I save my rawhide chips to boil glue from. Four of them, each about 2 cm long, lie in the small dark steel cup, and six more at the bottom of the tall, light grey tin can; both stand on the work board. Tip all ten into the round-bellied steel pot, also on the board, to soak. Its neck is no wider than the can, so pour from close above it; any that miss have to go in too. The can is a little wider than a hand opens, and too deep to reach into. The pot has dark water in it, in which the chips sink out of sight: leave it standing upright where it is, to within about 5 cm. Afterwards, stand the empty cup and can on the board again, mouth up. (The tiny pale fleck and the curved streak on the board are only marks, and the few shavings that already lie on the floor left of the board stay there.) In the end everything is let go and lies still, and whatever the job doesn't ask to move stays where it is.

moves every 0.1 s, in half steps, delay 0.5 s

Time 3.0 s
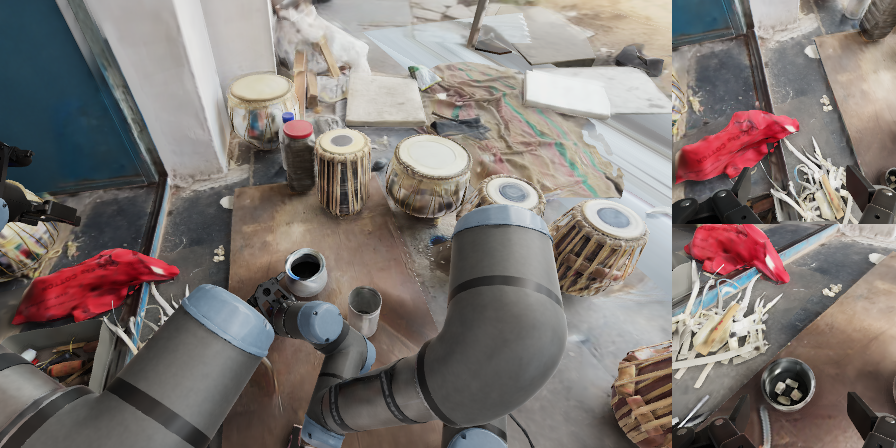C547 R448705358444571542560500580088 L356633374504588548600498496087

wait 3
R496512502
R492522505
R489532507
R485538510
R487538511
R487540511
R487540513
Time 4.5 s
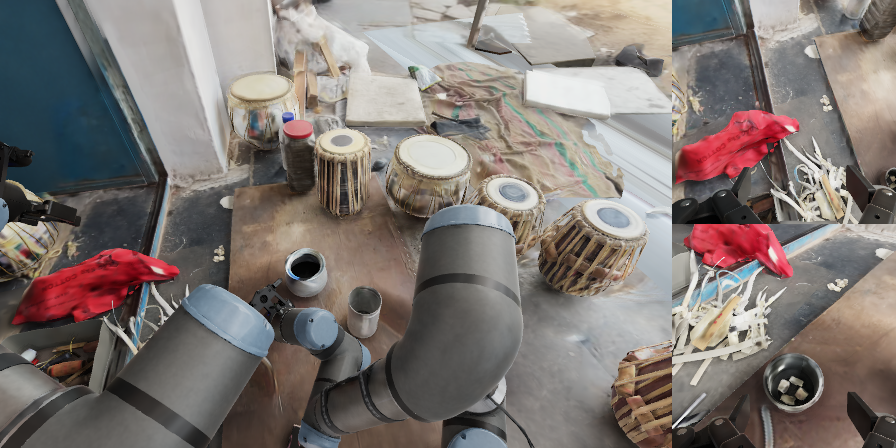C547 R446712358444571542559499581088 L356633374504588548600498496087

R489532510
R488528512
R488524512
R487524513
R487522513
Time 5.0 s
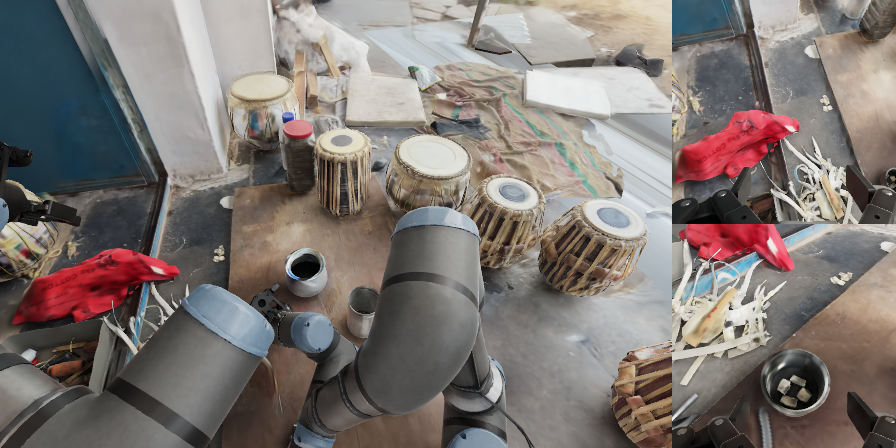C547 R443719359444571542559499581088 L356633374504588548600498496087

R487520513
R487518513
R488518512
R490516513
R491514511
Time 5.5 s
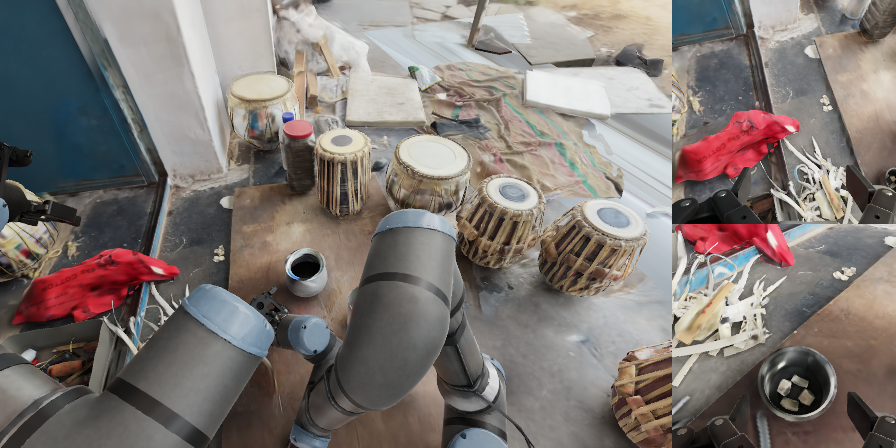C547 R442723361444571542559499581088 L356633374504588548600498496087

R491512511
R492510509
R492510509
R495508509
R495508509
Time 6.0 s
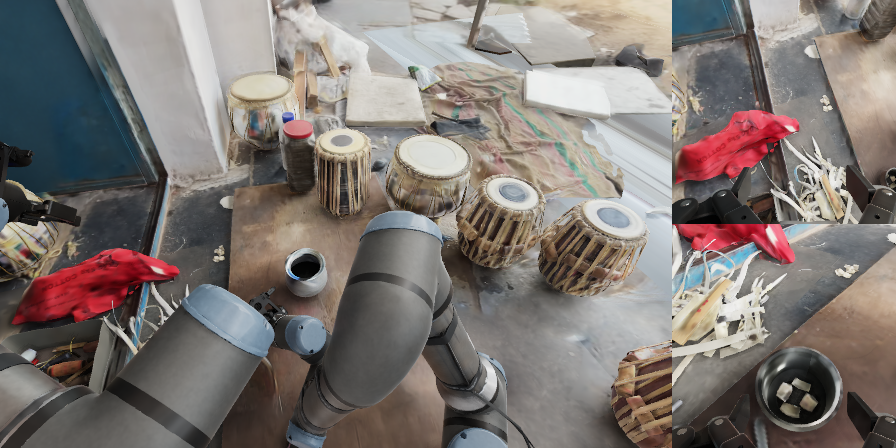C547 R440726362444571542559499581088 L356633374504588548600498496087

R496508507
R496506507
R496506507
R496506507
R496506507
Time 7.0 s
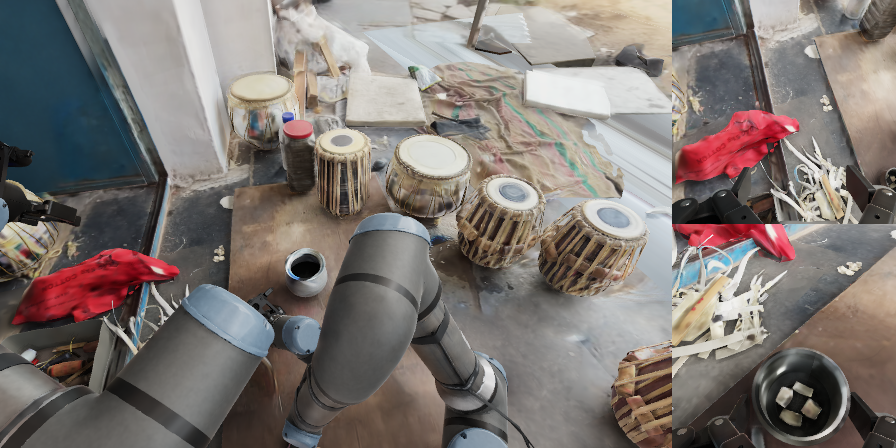C547 R438729363444571542559499581088 L356633374504588548600498496087

R497504505
R499502506
R500500504
R500500504
R500500504
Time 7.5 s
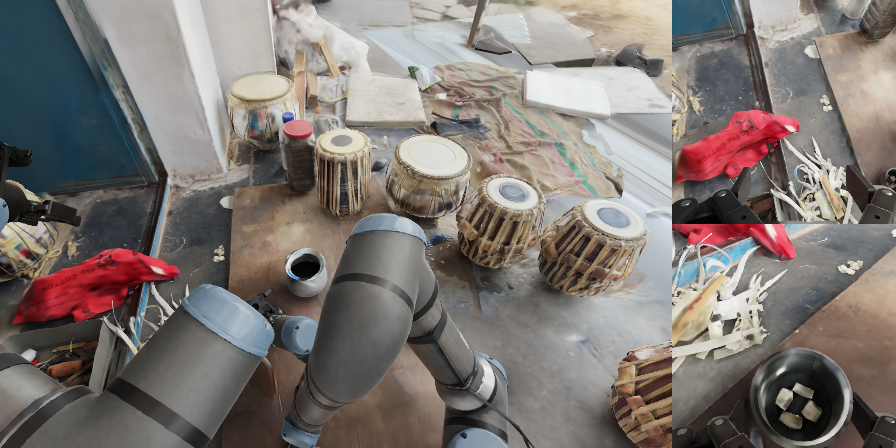C547 R437730364444571542559499581088 L356633374504588548600498496087

hold
hold
hold
hold
hold
hold
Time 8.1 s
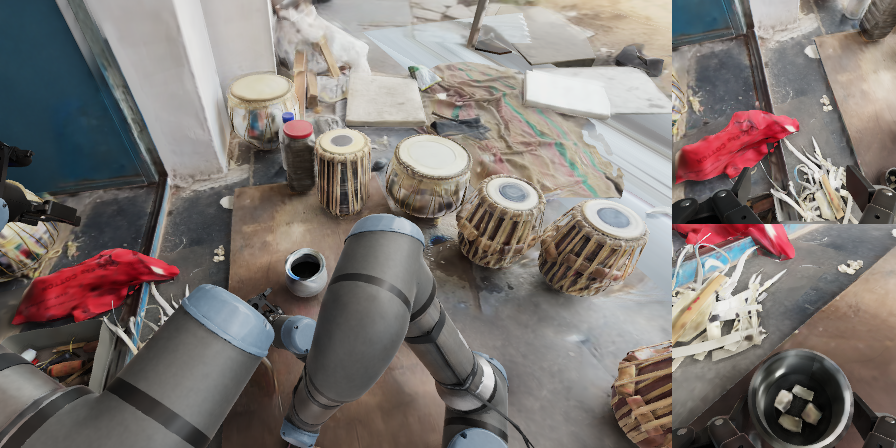C547 R437730364444571542559499580088 L356633374504588548600498496087

R501500498500500500460
R501500498500500500460
R501500498500500500460
hold
R501500498500500500460
R501500498500500500460
R500500500500500500460
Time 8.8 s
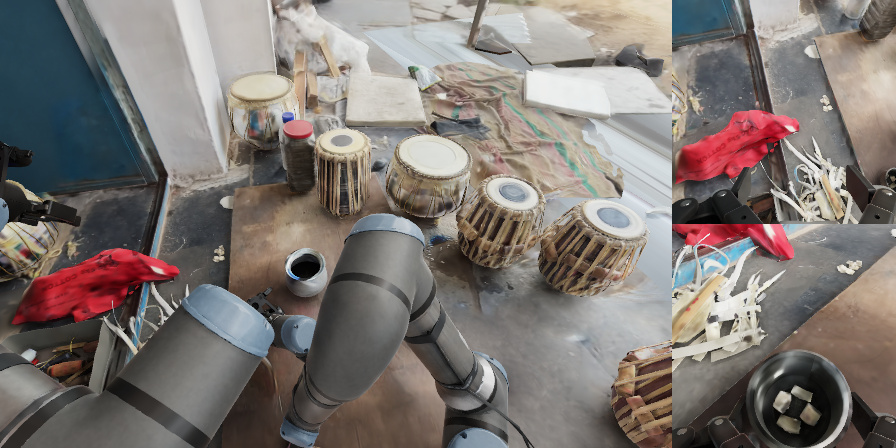C547 R437730364444571542560500580088 L356633374504588548600498496087

hold
hold
hold
hold
R504488500494504499490
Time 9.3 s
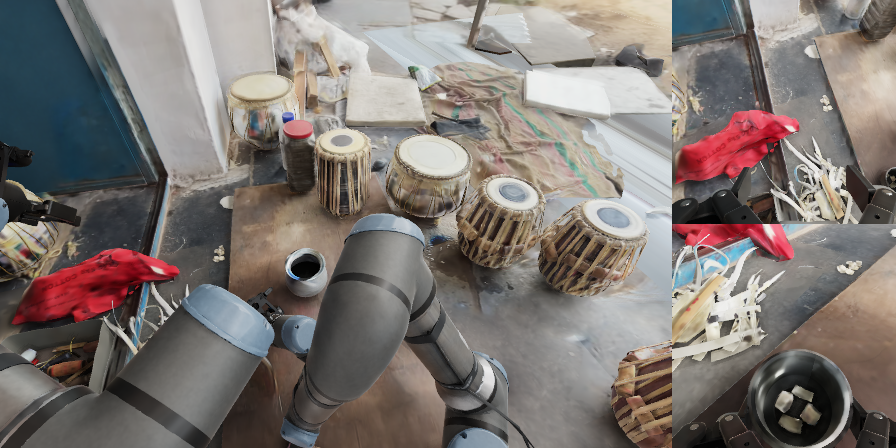C547 R437730364444571542560500580078 L356633374504588548600498496087

R509478501488506497490
R515468502476514497490
R522458506464520497490
R527452509457526498490
R531450511451530496490
R534446513448532497490
R536444514446532496490
R541442517446534496490
R543440518446534496490
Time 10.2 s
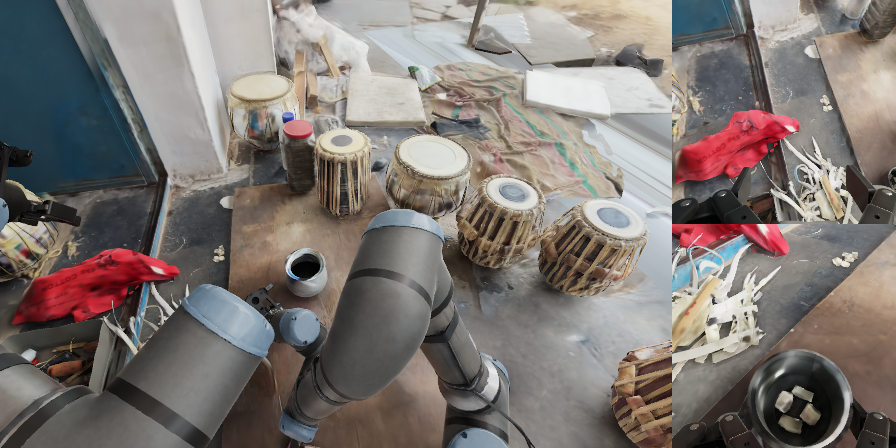C547 R439727364447576537564507576078 L356633374504588548600498496087

R548438521446534496490
R552436526446534496490
R557432529446532496490
R560430533446532496490
R566426537446532496490
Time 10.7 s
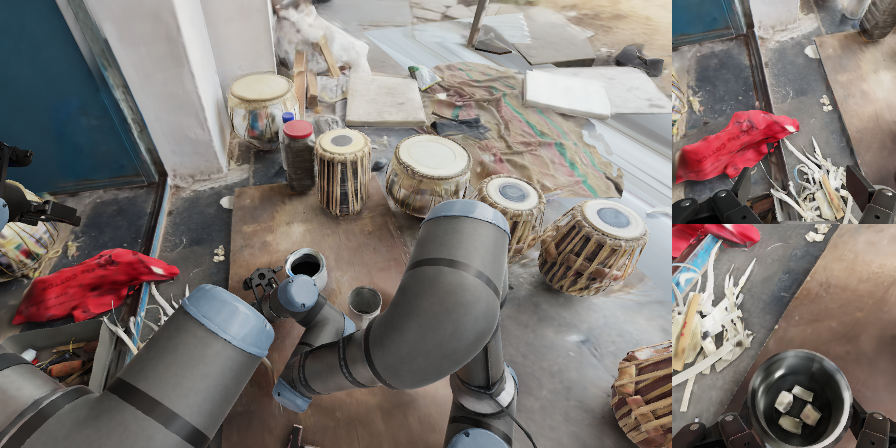C547 R444719366454586523576524560078 L356633374504588548600498496087

R569424541446534496490
R575422547446534496490
R579418551446534496490
R585416557448534497490
R589414562448532497490
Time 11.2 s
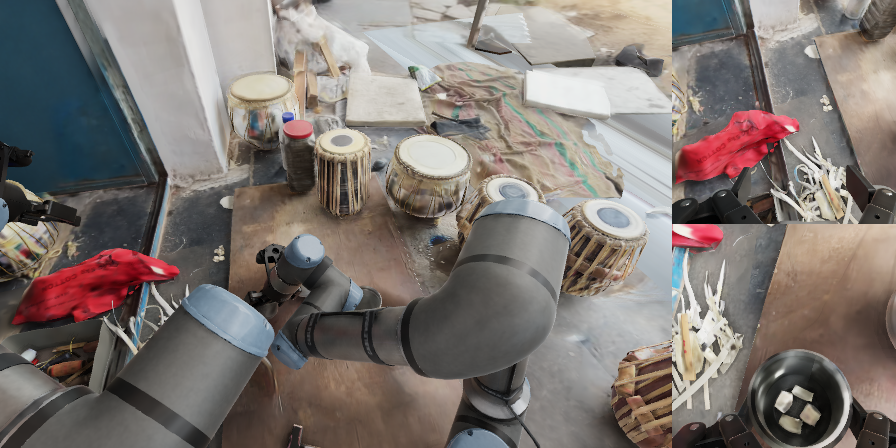C547 R453711370459591505585536538078 L356633374504588548600498496087

R571432549459526499490
R549452536472518500490
R529472522484510500490
R515486514493506500490
R508492507
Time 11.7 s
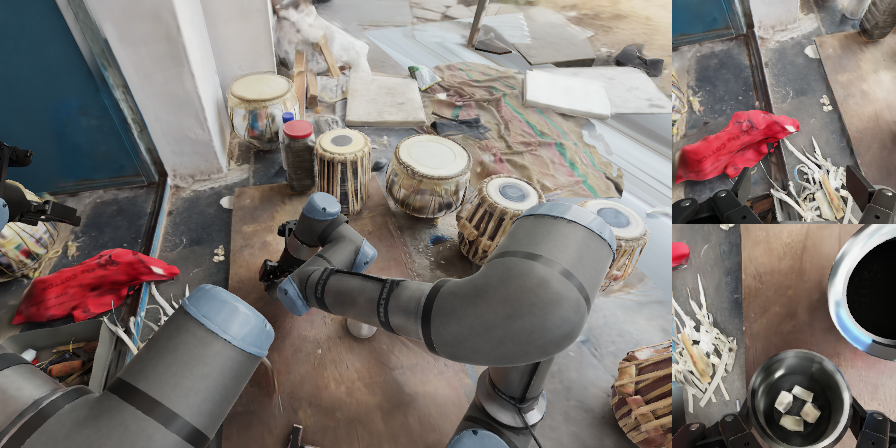C547 R464700377461591487591541512078 L356633374504588548600498496087

R504496505
R502498504
hold
hold
hold
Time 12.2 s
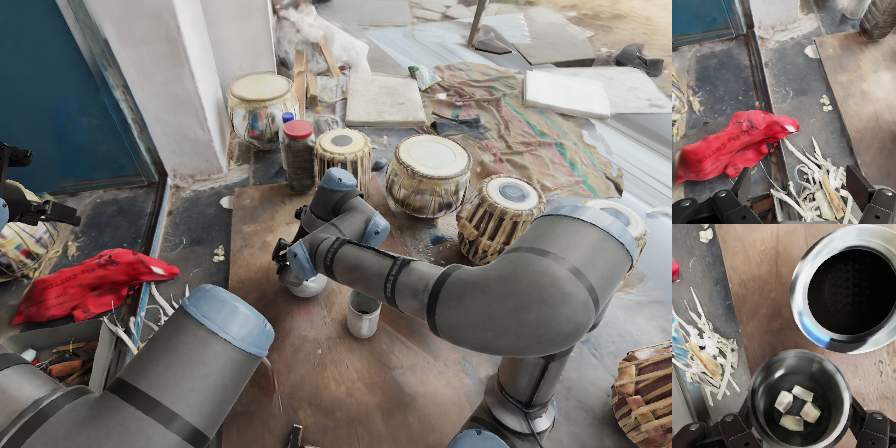C547 R470694381460589479591541501078 L356633374504588548600498496087

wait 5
R501502503490502501490
R500502507479504504490
R501502514464508506490
R502500524453510509490
R502500529446512510490
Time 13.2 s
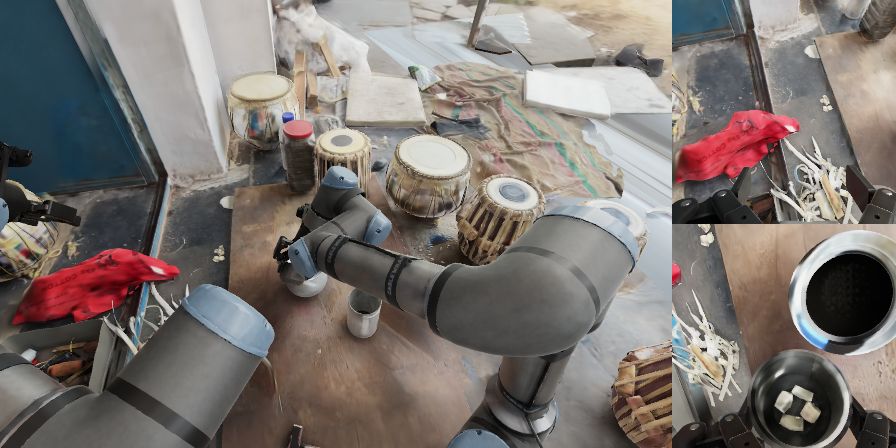C547 R470693382460589479591541500078 L356633374504588548600498496087

R502498532442512512490
R502498532439514513490
R503498534439514513490
R504496533437514512490
R504494533437514512490
R505492531437514512490
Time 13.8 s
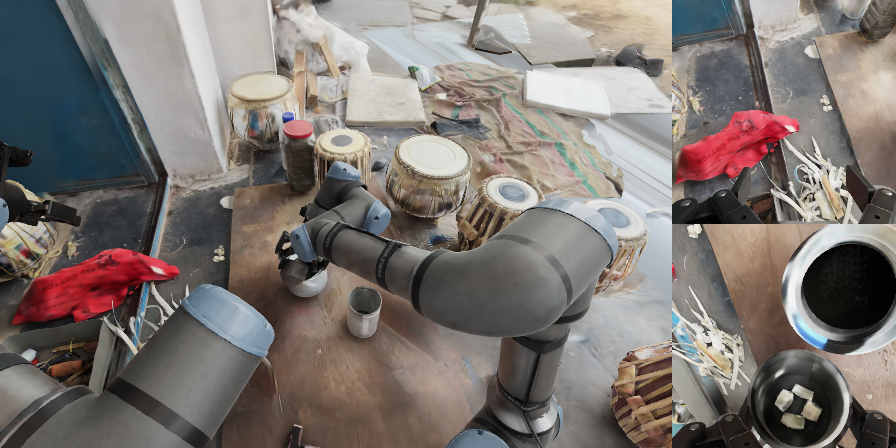C547 R470694384456581463589543488078 L356633374504588548600498496087

R503490530439514513490
R504490525453510509490
R503490523454510510490
R503490523457510509490
R503490518463510508490
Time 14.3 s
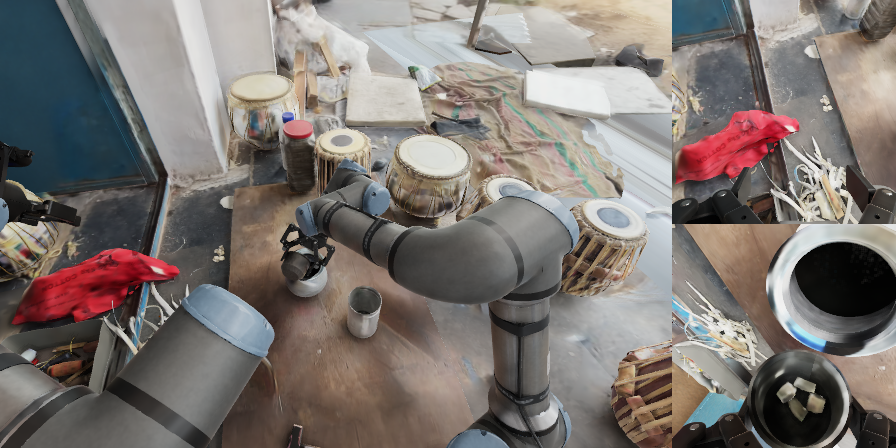C547 R471694388448563442585541468078 L356633374504588548600498496087

R503490518461510507490
R503490518463510508490
R503490518463508508490
R504492516468508507490
R504494516471508506490
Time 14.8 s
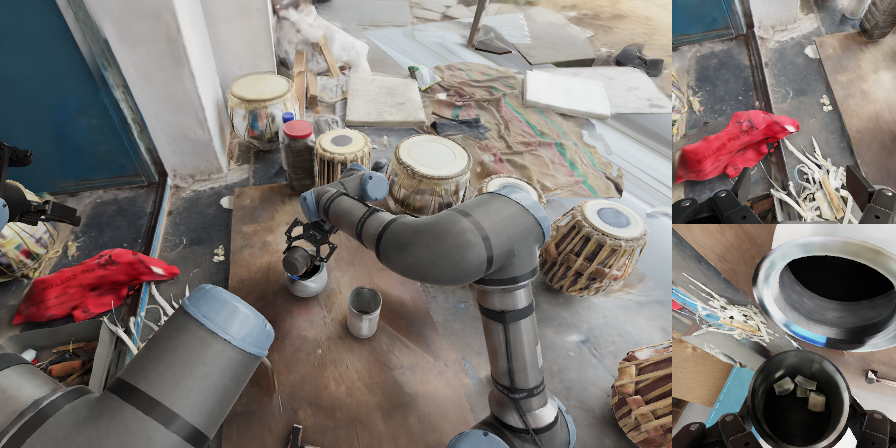C547 R471692391442544431582535454078 L356633374504588548600498496087

R502494515474506505490
R504494514474506505490
R504494514474506505490
R504496514476506505490
R504496514479506504490
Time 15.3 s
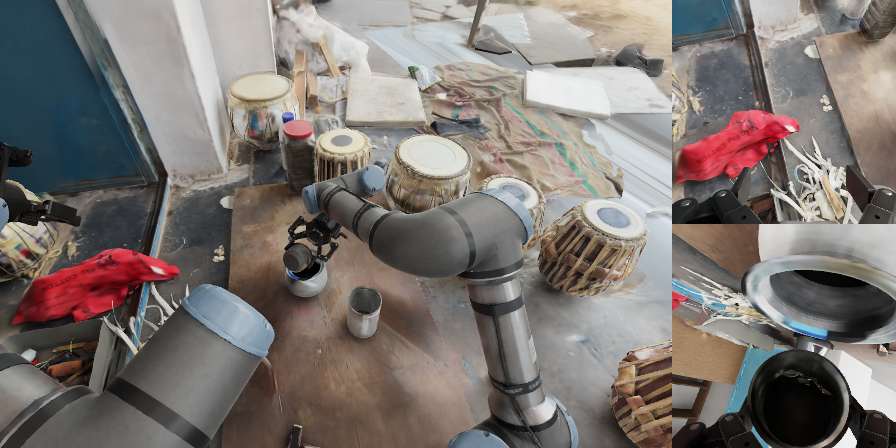C547 R471691393438529427578529445078 L356633374504588548600498496087

R504496514479506504490
R505498512479506504490
R503498511479506504490
R503498511479506504490
R503498511479506504490
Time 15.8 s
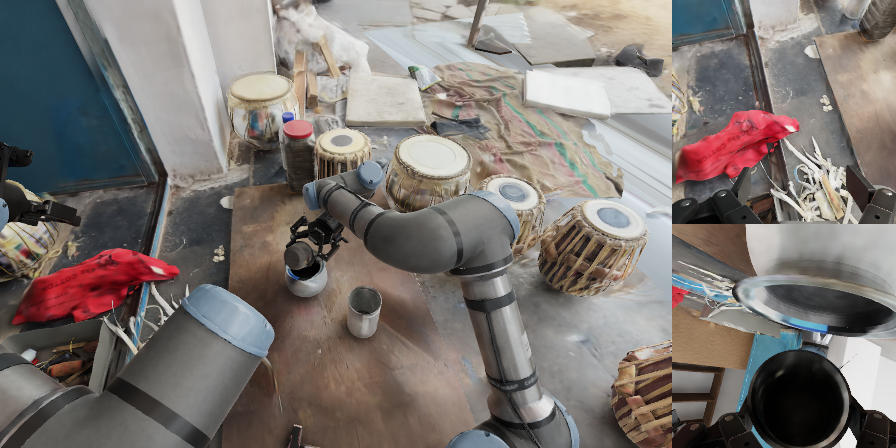C547 R472691395436518425576523440078 L356633374504588548600498496087

R503498511484504504490
R503498511485504502490
R505498512484504504490
R505498512482504503490
R504498509486504504490
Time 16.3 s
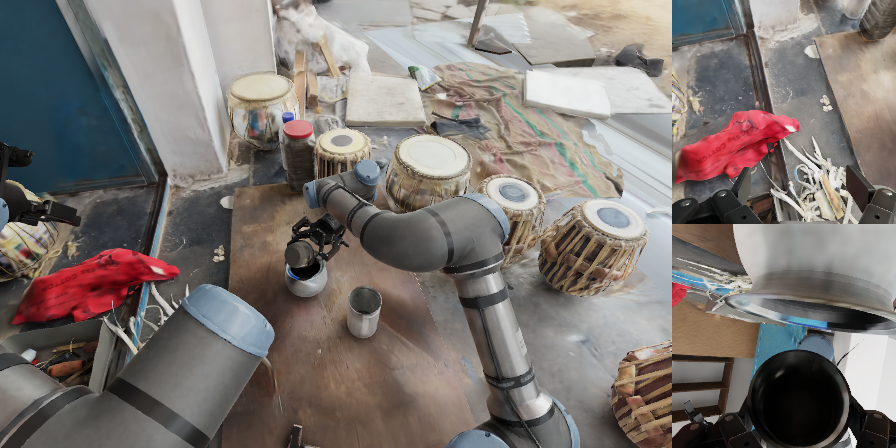C547 R472690396434509426574518436078 L356633374504588548600498496087

R503500506490504501490
R503500506495502501490
R501500505
R502500504
hold
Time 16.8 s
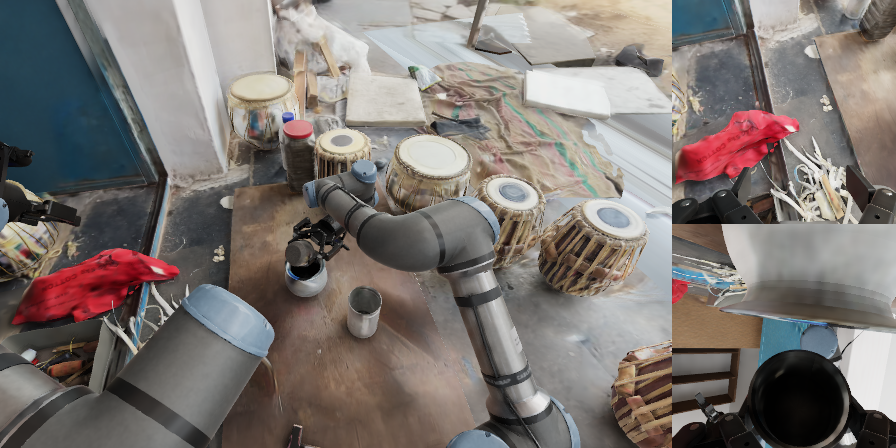C547 R472690397432501426573513433078 L356633374504588548600498496087

hold
hold
hold
hold
hold
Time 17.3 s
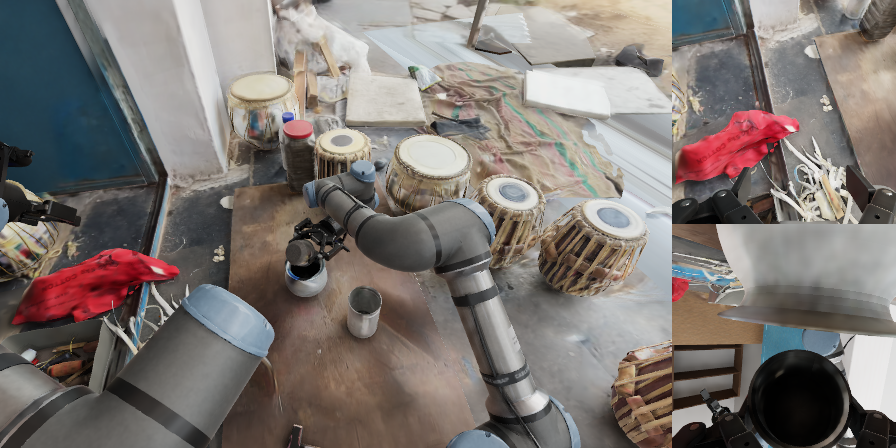C547 R473690397432499427573512432078 L356633374504588548600498496087

R495500488512496500490
R494498475522494502490
R491498464534490502490
R487496455545486503490
R486498457543486502490
R487500455546486504490
R485502454549486504490
R487502460543488502490
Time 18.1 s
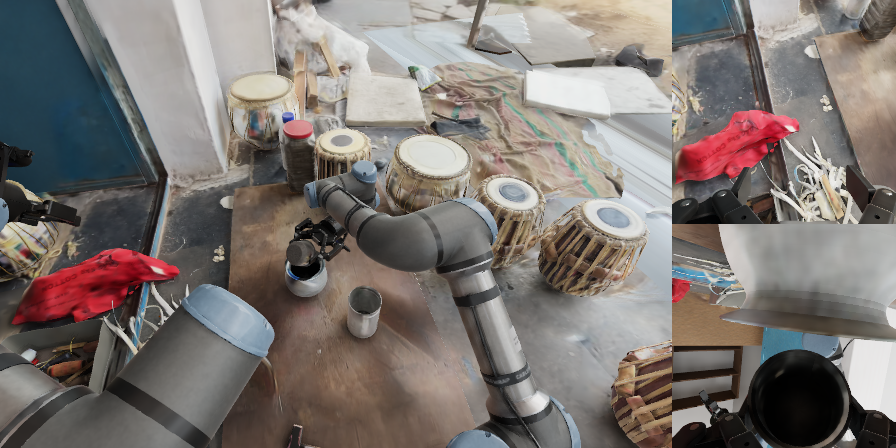C547 R473690397432502426573516434078 L356633374504588548600498496087

R488504458547486502490
R486506457549486504490
R489506463543488502490
R487508462546486504490
R487512462551486505490
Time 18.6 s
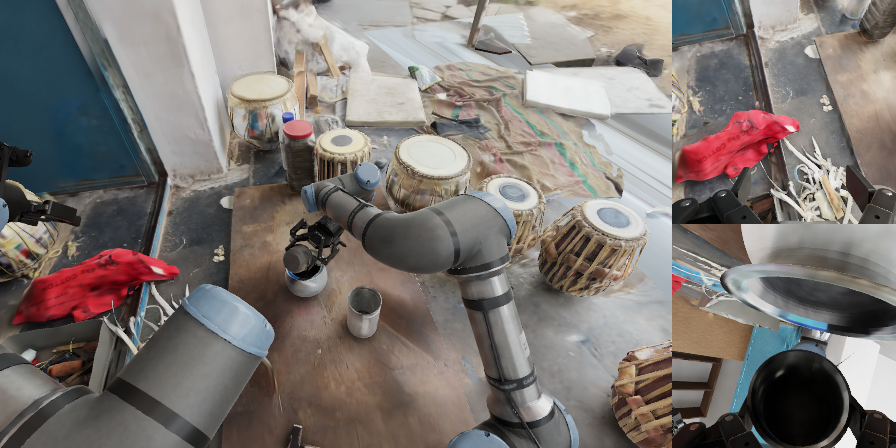C547 R471691390437519424577532444078 L356633374504588548600498496087

R489510468542488504490
R488512465547488502490
R488516465550486502490
R490512471541488501490
R489516468547486502490
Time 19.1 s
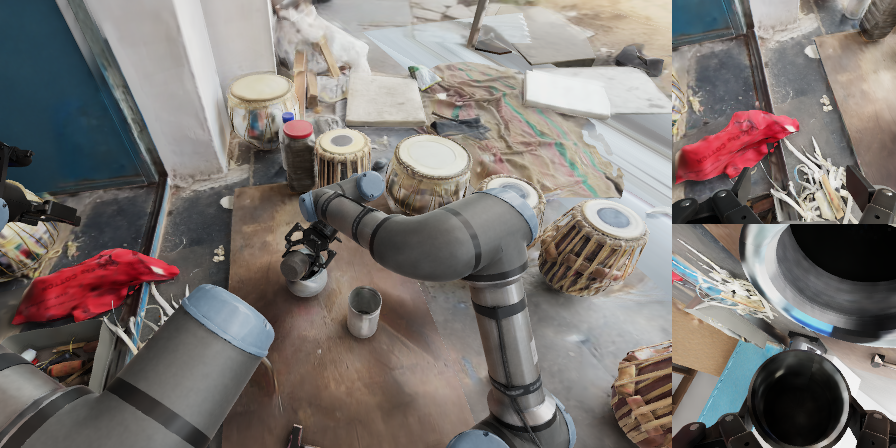C547 R470692385442536427579544458078 L356633374504588548600498496087

R489518468549486504490
R488522465556484503490
R488526465562482504490
R488530465565482504490
R487532467567482505490
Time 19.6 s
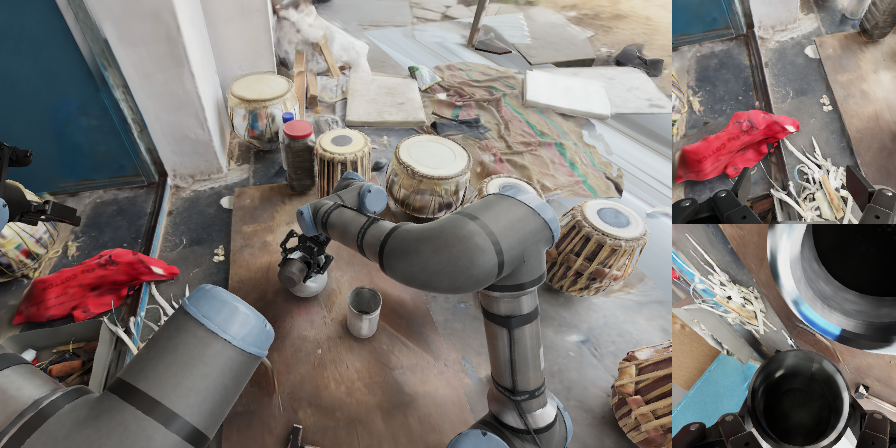C547 R468695381446552434581553475078 L356633374504588548600498496087

R488534470567482505490
R489534472567482505490
R490536473567482505490
R489536475567482505490
R490538478567482505490
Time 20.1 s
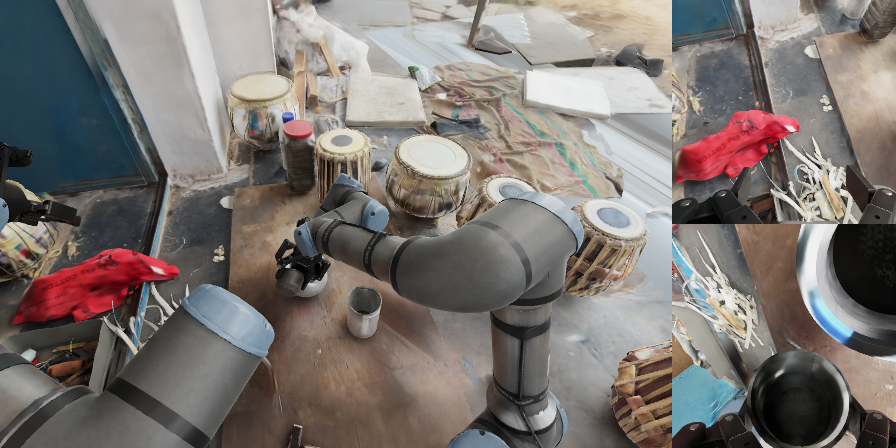C547 R467699376449569448581559499078 L356633374504588548600498496087

R490538478569482506490
R491540481569480506490
R492540482570480504490
R493540484568480503490
R492542486568482503490
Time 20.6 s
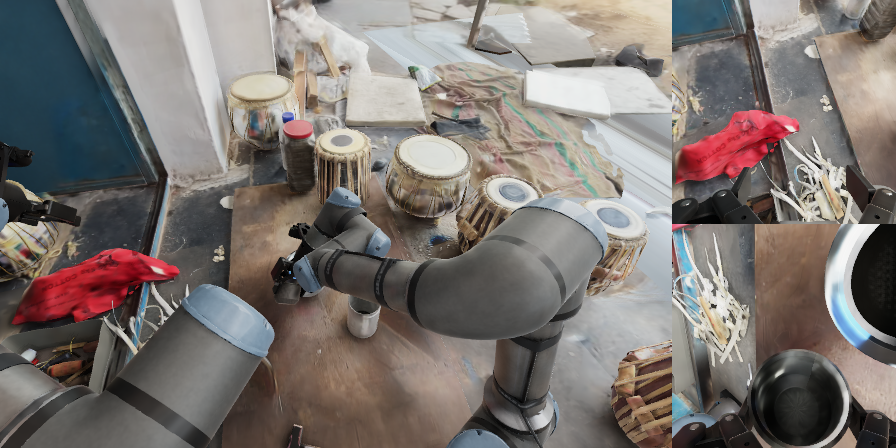C547 R466705372451582470578556527078 L356633374504588548600498496087

R494542487567482505490
R494542490567482505490
R495532492551486505490
R497534494549486504490
R497532494547486502490
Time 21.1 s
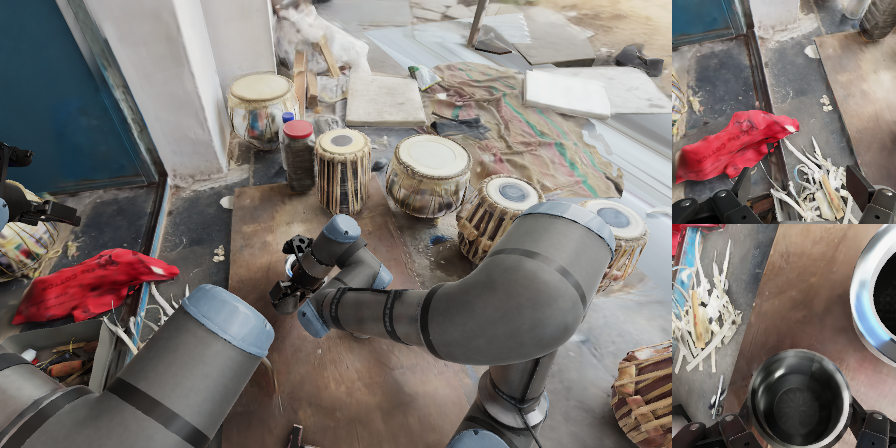C547 R465711370451587496573543552078 L356633374504588548600498496087

R497530494543488502490
R498530496541488501490
R498530496538488502490
R498530496537490501490
R498528496534490502490
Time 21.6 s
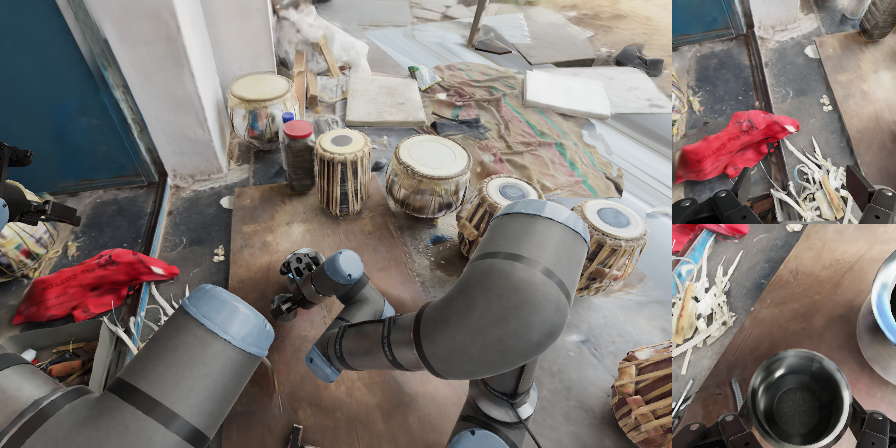C547 R464717369449584518568527568078 L356633374504588548600498496087

R499526497527492502490
R499524497521494501490
R498522499516496500490
R498520499512496500490
R498518499509496501490
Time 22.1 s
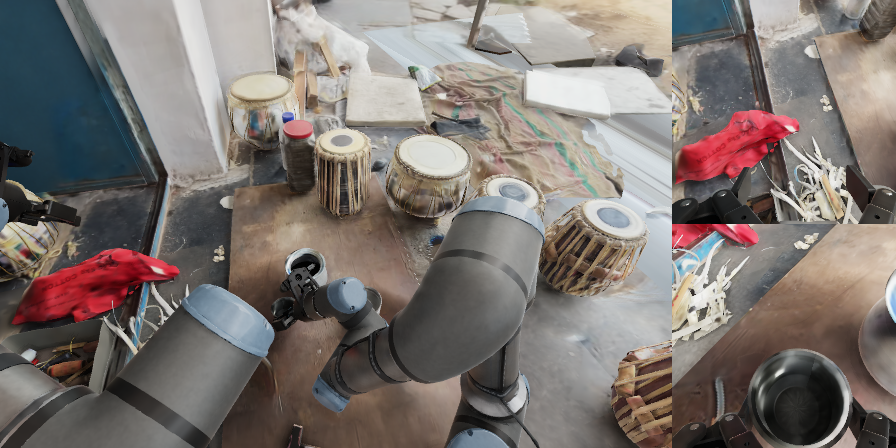C547 R464721369446578532564513576078 L356633374504588548600498496087

R498518499509496501490
R498516499507496500490
R498514499507498500490
R498514499505498499490
R498512499
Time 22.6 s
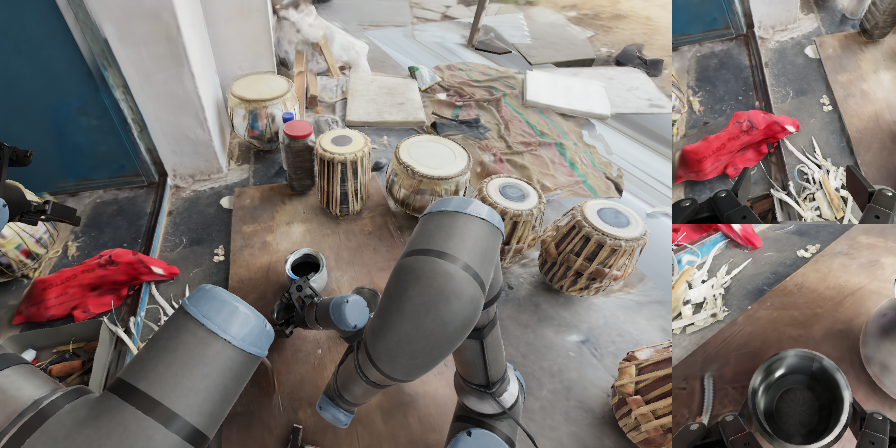C547 R464724369445575538562506578078 L356633374504588548600498496087

R499512497504498500490
R499510497
R499510497504498500490
R498510499
R498510499505498499490
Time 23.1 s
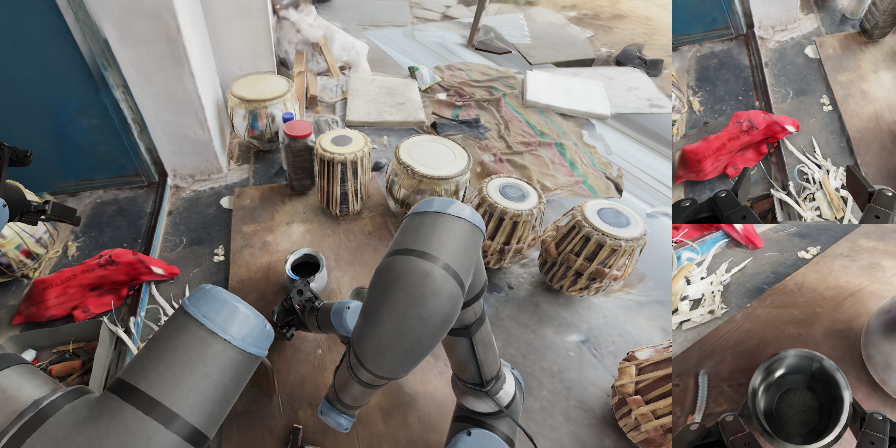C547 R464727369445573540561503579078 L356633374504588548600498496087

R498510499
R498508499
R498508499504498500490
R499508497
R498508496
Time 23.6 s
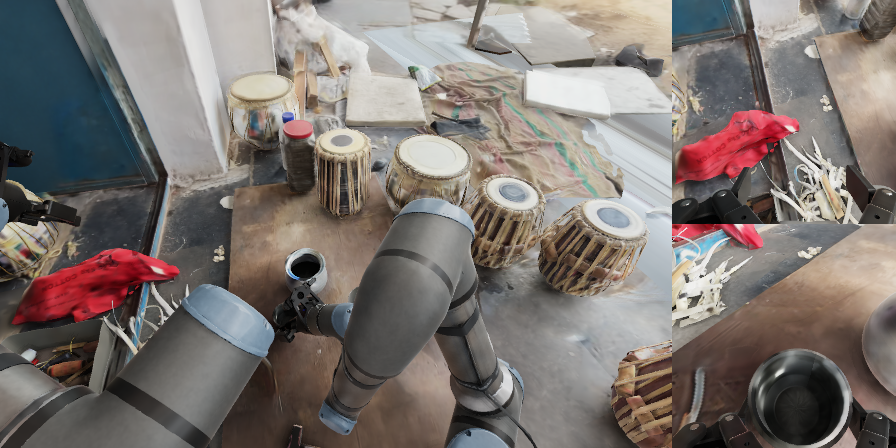C547 R464728369444572541561502580078 L356633374504588548600498496087

R498508496
R498506496
R497504498
hold
hold
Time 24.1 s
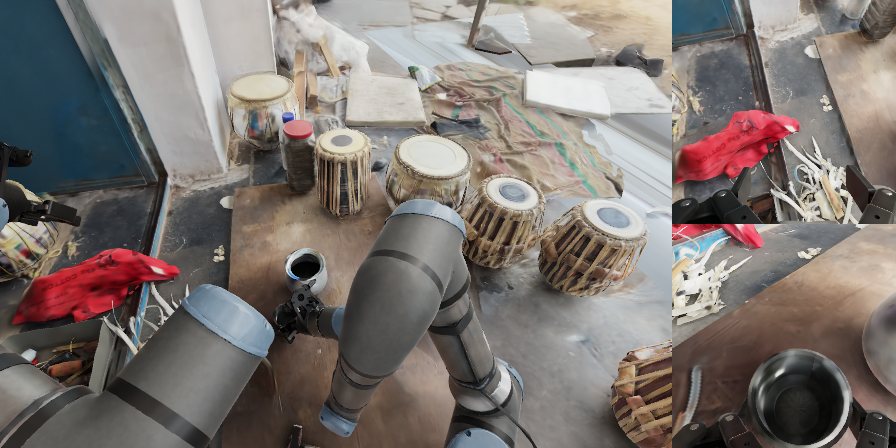C547 R464729369444571542560501580078 L356633374504588548600498496087

hold
hold
hold
hold
hold
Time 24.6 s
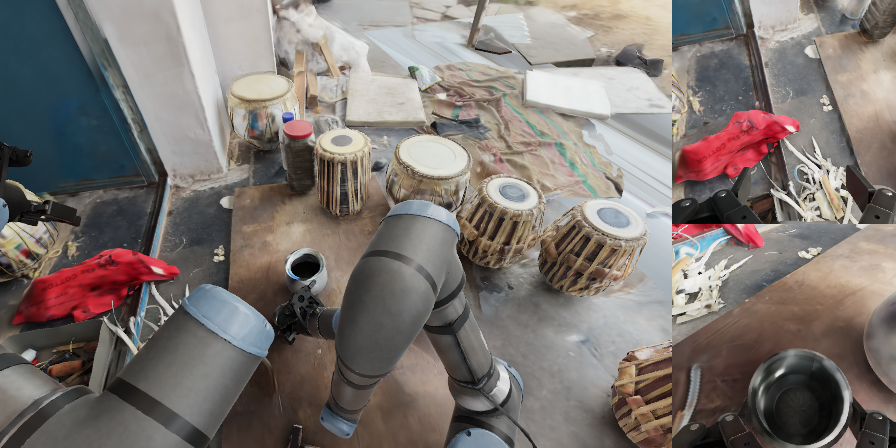C547 R464730369444571542560500580078 L356633374504588548600498496087

hold
hold
R503500499501500498514
R502500501501500498510
R502500501501500498510
R500498500500500500510
R501498498500500500510
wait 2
